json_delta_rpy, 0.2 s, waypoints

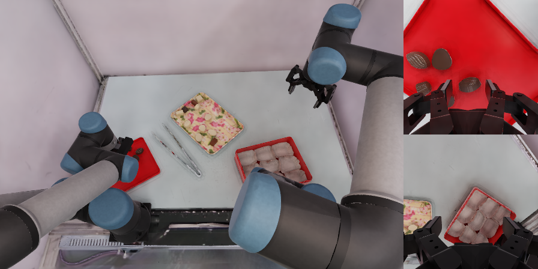R 326 -311 312, -3 1 -100, -69 -72 1, 85. L 235 373 49, -1 1 -100, -94 34 1, 48. Camera -189 2 960, 51 3 -86, -1 -100 -4

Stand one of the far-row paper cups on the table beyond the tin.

{"right": {"position": {"x": 0.0, "y": 0.0, "z": -0.1}}, "left": {"position": {"x": 51.5, "y": 13.3, "z": 59.4}, "rotation": {"roll": -0.1, "pitch": -0.2, "yaw": 0.0}, "grip": 0.57}}
